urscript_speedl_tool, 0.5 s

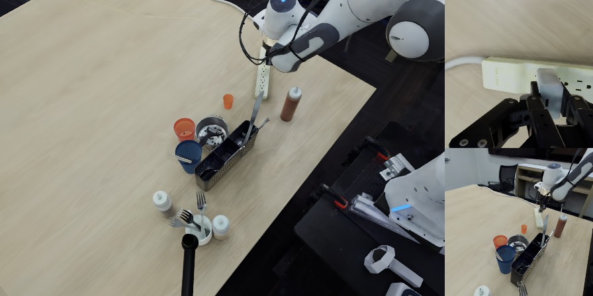R 185 834 820, 5 94 33, -13 33 -94, 23. Camera 921, 0 89 45, 100 0 0

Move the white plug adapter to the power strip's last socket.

speedl(in_tool([0.000, -0.001, 0.000, 0.00, 0.00, 0.00]), a=5)
rq_move(254)
